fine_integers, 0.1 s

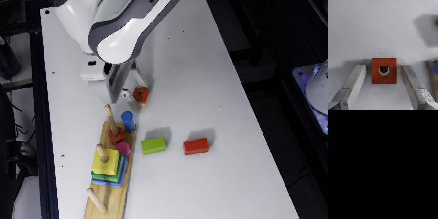R 523 -118 25, -34 20 -92, 50 87 1, 60. Camera 575 371 815, -12 -47 -87, -97 24 0
52325,-11762,2515,-7048,-26582,-1513,5985

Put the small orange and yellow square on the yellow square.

52618,-11788,1843,-6992,-26554,-1476,6122
